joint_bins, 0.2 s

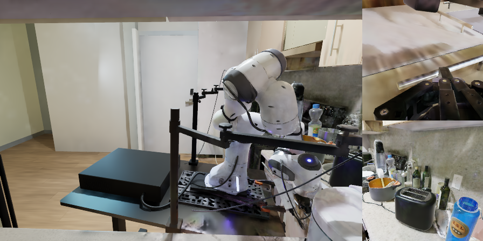R joints 80 -37 -128 -167 -14 176 -47, 296 -57 98, 18 47 -86, -20 88 44, 0. Camera -57 -921 687, -23 94 -23, 97 24 0

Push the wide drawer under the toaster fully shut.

114 134 148 131 128 108 134 1
